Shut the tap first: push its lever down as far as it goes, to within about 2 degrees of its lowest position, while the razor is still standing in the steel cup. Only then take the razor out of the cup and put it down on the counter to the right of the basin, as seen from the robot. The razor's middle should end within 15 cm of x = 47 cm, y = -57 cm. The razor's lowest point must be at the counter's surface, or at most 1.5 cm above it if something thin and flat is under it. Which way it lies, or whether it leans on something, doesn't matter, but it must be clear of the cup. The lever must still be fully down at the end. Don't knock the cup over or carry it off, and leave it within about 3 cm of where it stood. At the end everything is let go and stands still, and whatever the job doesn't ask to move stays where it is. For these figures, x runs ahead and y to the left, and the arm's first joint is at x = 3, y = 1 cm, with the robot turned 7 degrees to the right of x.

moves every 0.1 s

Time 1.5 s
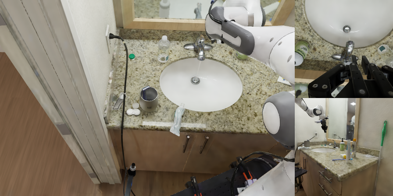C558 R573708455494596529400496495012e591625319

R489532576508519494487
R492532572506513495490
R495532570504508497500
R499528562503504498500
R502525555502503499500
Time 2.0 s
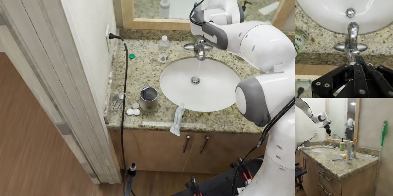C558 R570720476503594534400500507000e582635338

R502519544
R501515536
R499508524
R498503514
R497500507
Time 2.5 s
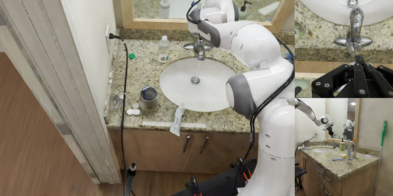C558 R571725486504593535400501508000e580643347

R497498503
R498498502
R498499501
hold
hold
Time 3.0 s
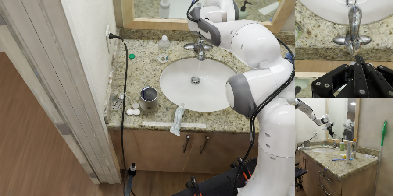C558 R570725487503594535400500509000e581644347

hold
hold
hold
hold
hold
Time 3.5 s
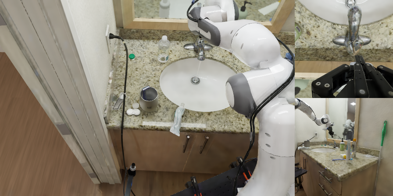C558 R570725487503594535400500509000e581644348

R499509499
R498517498
R497522496
R497522495
R498519494
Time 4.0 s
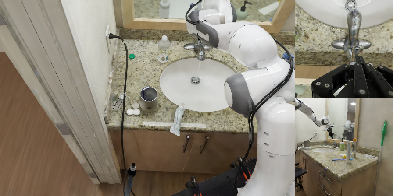C558 R570730486503594533400500508000e580645349

R499515492
R499512490
R499511489
R499510488
R499511486
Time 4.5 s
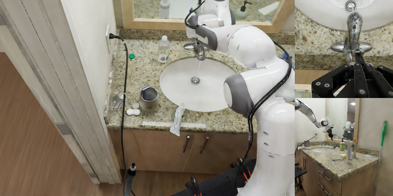C558 R569735486503594534400500508000e580646349

R499511484
R499511483
R499508485
R499505487
R499505487
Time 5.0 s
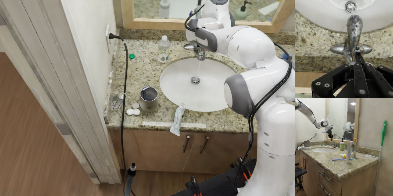C558 R569736485503594535400500508000e580645348

R499505487
R499505487
R499505487
R500506487
R501506489
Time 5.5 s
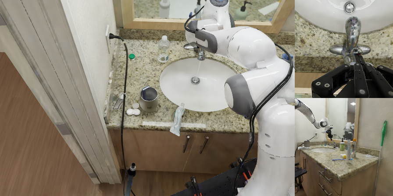C558 R568736483502593536400499507000e580644347

R503506491
R503506494
R503505497
R503505500
R503504502
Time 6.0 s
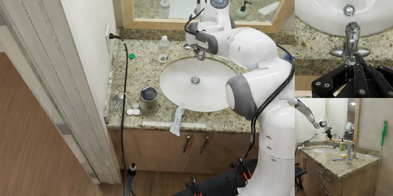C558 R568737481502594535400499508000e580642345

R503504502
R503504502
R503504502
R503504502
R503504502
R503504502
R503504502
R503504502
R500494499
R497483497499499499500
R488473488497497498500
R480462481496494498500
R468457470495491498514
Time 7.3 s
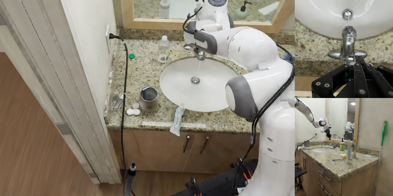C558 R565734477502595532400500506001e579640343

R460457462495488498506
R453467453494486498513
R449476448493484497505
R447483445493483497517
R447486445493483497509
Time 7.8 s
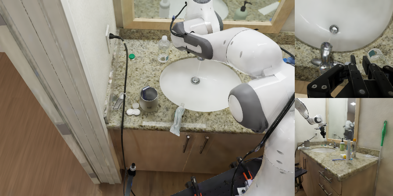C558 R545728459500597523400502492021e577634334

R448486446493483497518
R449485447493482498510
R450484448493482498518
R450484449494482498509
R450485450494483498518
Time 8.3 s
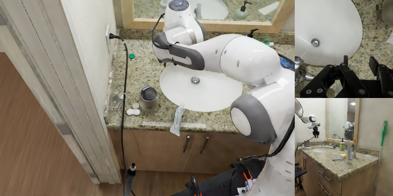C558 R524728437499599511404502473044e575630326

R449486450494483498510
R452490454494484498513
R454494458495485498505
R461497466496487499500
R466499472497489500500
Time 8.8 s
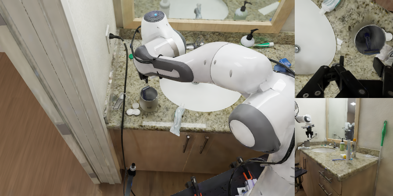C558 R506731417500600502409501458058e572629323

R474498482498491500500
R479497488499493500500
R486494497499495501500
R491492503500496501500
R494490508500497501500
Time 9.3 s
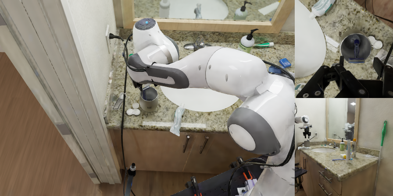C558 R501733411501600500411501454058e571629321

R494489509501497501500
R494489509501497501500
R494489509501497501500
R494489509
R495491508
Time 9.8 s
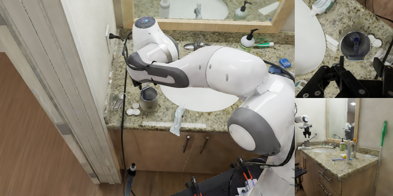C558 R500731412500600501412501452058e571630322

R497495506
R499499504
R499502502
R500503501
hold
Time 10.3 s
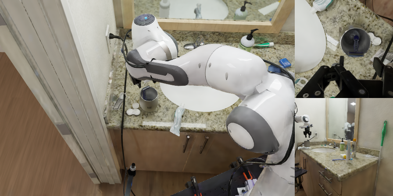C558 R499730413500600501413501451058e570630322

hold
hold
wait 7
R501508500500497500500
R500516500500494500500
R500522501500492500500
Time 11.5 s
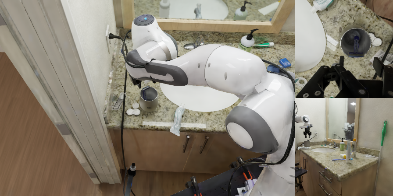C558 R499732413501600500414501449058e570630323

R500526502500492501500
R499525503501494501500
R498523503501497501500
R498520502
R497518501
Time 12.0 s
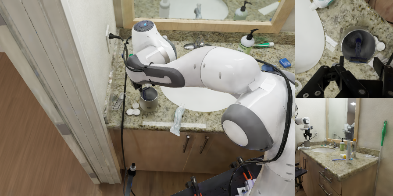C558 R500739413501600499417501445058e568632325

R498514501
R498510501
R498507502
R498506502
R498505502
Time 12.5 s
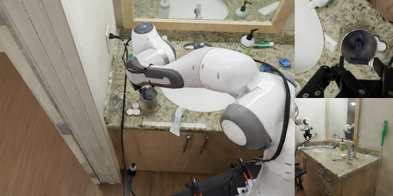C558 R499740414501600500417501444058e568632326

R499505501
R500504500
R500502500
hold
hold
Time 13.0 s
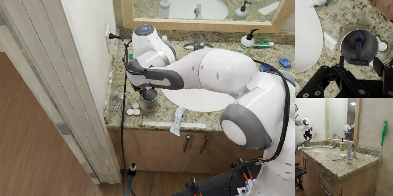C558 R499742414500600501417501444058e568632326

hold
R500499500500500500460
R500499500500500500460
R500499500500500500460
R500499500500500500460
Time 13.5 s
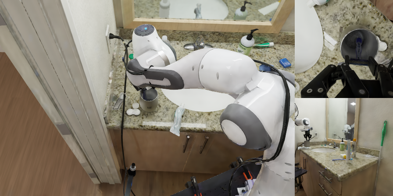C558 R499742414500600501417501444040e568632326

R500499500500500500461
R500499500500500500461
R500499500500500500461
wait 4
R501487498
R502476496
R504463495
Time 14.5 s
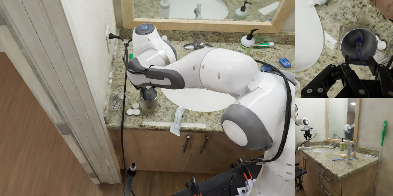C558 R499739414500600502417501444040e569632324

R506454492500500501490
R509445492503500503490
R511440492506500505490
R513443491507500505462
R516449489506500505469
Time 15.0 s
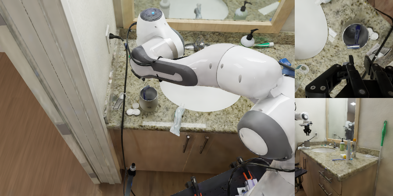C558 R500719414493599509417499444020e575626317

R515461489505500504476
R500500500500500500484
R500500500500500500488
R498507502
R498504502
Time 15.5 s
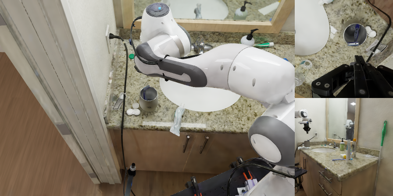C558 R501713413491599511417499444000e579624313

R498502502
R498502502
R497510504496497498540
R496518506491493497540
R495531509484489495540
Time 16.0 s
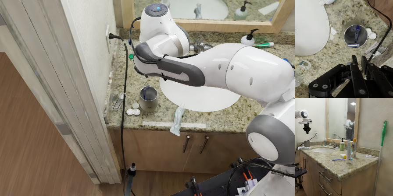C558 R501715413493599508420499440016e577626315

R493540512479486493540
R492542514477485493538
R490540514477485493529
R489537511482489496521
R488534507487493498512
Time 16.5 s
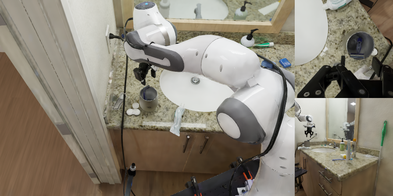C558 R502730416503599484430491429056e567636331

R490529502492496499500
R492524496495498500500
R494517494496500501500
R495513494
R496511495
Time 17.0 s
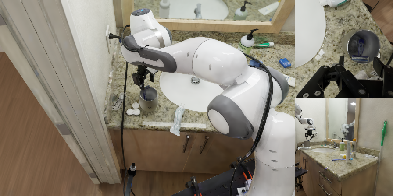C558 R500739416505598480432489428058e564640335

R496513495
R497511495
R497508495
R497505495
R497503495
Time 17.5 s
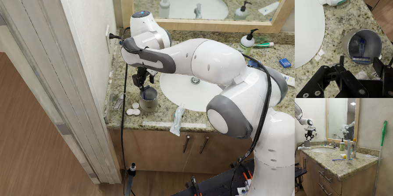C558 R500741416505598480432488428058e563641336

R497502495
R497502495
R498502496
R499501497
R500500498
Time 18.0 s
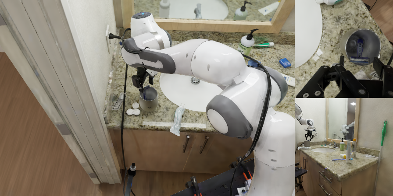C558 R499742415503598479432487428058e563641336

hold
hold
hold
hold
hold
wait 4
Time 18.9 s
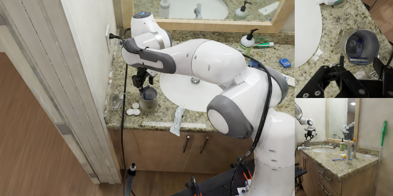C558 R499742415503598479432486428058e564641336

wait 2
R501499499
R501498498
R501498498500500500460
R501498499500500500460
R501499499500500500460
R501500500500500500460
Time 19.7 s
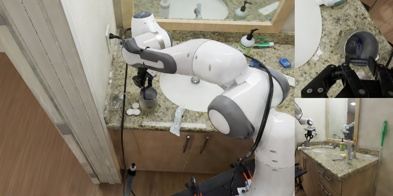C558 R500741414503598479432486428039e564640335

R500500500500500499461
R500500500500500499461
R500500500500500500461
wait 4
R500491500
R500481500
R501472499
